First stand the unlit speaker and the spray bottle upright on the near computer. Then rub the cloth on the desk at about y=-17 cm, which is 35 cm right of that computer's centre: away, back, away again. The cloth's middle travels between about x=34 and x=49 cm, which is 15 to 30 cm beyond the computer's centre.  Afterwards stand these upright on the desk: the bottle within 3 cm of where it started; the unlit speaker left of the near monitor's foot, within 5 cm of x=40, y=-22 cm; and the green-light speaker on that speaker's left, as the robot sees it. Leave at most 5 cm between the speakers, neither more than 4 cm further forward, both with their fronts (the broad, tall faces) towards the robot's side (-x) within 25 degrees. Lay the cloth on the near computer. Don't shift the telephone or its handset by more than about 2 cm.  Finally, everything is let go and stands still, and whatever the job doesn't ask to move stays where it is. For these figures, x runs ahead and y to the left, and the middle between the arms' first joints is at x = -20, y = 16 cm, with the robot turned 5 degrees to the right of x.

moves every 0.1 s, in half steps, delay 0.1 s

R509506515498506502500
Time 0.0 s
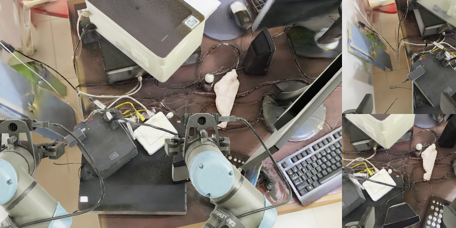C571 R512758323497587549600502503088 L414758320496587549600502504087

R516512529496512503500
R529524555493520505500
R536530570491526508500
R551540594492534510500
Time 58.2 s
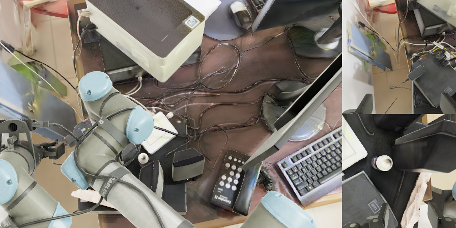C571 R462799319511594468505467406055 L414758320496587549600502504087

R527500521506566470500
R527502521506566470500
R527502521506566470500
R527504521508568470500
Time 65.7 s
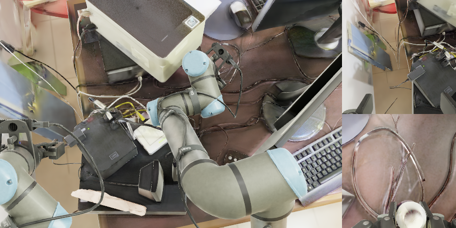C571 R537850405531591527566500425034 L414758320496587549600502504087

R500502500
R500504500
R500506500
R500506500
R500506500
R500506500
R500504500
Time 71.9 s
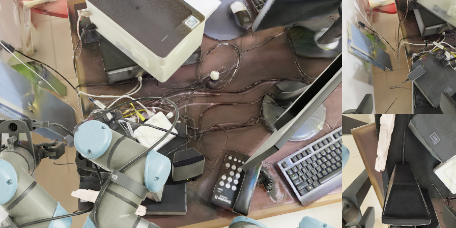C571 R472782305517599499506500600087 L414758320496587549600502504087

R515566501500504500500
R517574503500506500500
R516582501
R516580501
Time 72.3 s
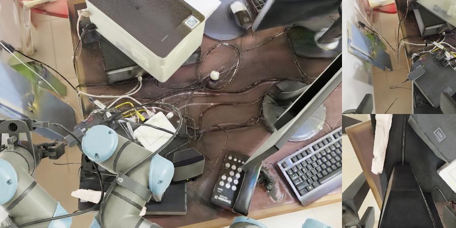C571 R475793306517599499508500600087 L414758320496587549600502504087

R514570499
R512558500
R508540498
R506530499
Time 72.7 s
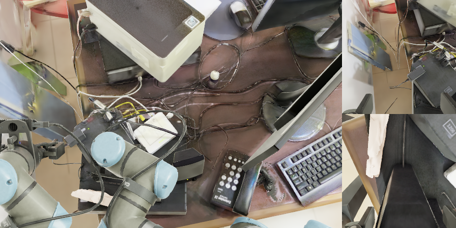C571 R477806305517599499509500600087 L414758320496587549600502504087

R502514502
R502506502
hold
hold
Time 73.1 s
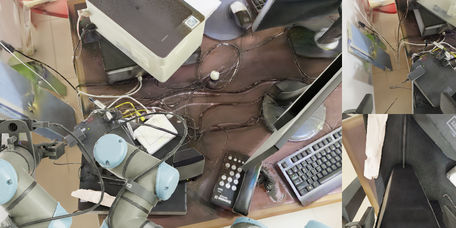C571 R478808305517599499509500600087 L414758320496587549600502504087

hold
R500500500500500500460
R500500500500500500460
R500500500500500500460
R500500500500500500460
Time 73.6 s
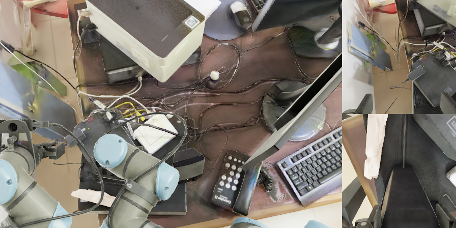C571 R478808305517599499509500600073 L414758320496587549600502504087

R500500500500500500460
R500500500500500500460
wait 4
R500482500
R500466500
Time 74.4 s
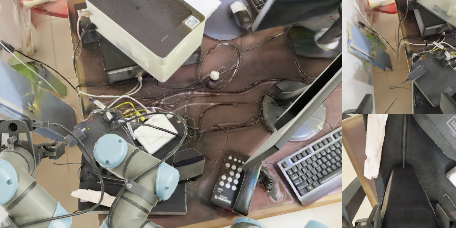C571 R478808305517599499509500600073 L414758320496587549600502504087

R496434499
R493418495
R475390489495498505490
R462378481491496508490
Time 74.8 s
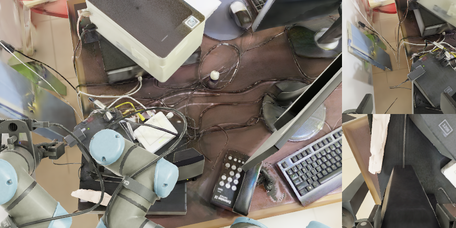C571 R477797305517599498509500600073 L414758320496587549600502504087

R460364492490500510490
R470362504490506510490
R501362536493520507490
R524368558495528503490
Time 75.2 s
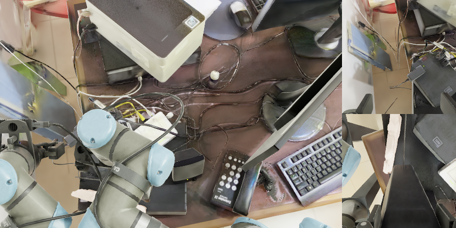C571 R471772304511599492510507599073 L414758320496587549600502504087

R558390584498538498490
R574406593499540496490
R599436599501544494490
R607452599503546493490
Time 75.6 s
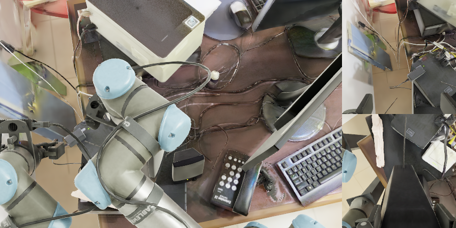C571 R481753319509599488532508594073 L414758320496587549600502504087

R619482597503548493490
R619496597503548493490
R623518594503548493490
R622530592505546493490
